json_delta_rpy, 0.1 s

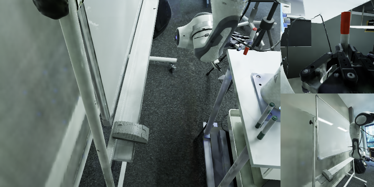R 118 -217 187, -94 -27 -19, 28 -96 -3, 17. Camera 513 692 846, 6 -65 -76, -100 -9 0

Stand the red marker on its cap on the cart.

{"arm": {"position": {"x": 0.0, "y": 0.2, "z": -3.2}, "rotation": {"roll": -0.2, "pitch": 0.0, "yaw": -0.3}, "grip": 0.00}}
